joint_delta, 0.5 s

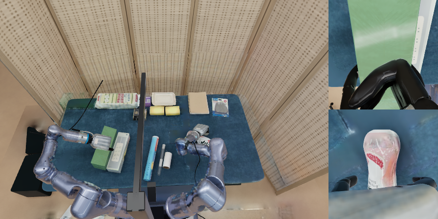R joints 58 -100 34 -75 10 86 -85, 461 -304 69, 0 -1 -100, 88 -48 0, 97, tips -12 76 137, -18 158 142, -26 78 89, -36 77 70, -51 83 61. L joints -32 -76 -71 -46 43 -89 124, 351 302 164, -7 19 -98, -17 -97 -17, 78, tips 26 77 130, 41 143 141, 37 73 85, 46 78 65, 62 74 56. Camera -146 -46 1272, 57 -1 -82, -2 -100 0

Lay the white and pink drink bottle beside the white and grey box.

R496444478588473453523498i500500500 L500500500500500500500454t500500500i500500500
